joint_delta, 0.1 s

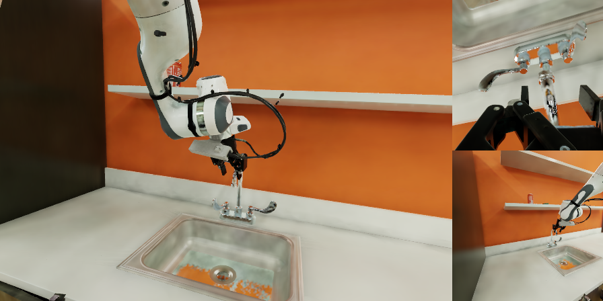R joints -51 16 35 -124 -27 164 20, 652 -166 216, 44 -12 -89, 29 96 1, 60. Camera -83 -353 424, 95 27 -16, 29 -96 6

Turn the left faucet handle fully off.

R577474428412396572641499
